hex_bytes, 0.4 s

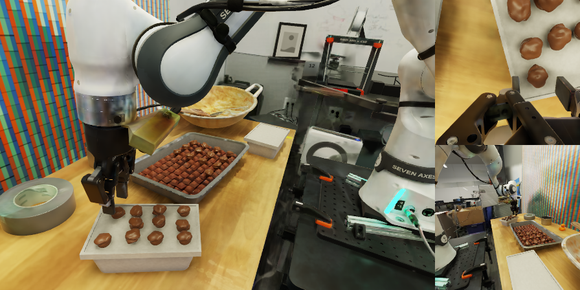R -167 320 383, -1 100 -1, -14 -1 -99, 42. Camera 414, 4 43 90, 100 -9 0

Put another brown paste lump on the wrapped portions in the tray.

85E7F981E81C8337FCC16
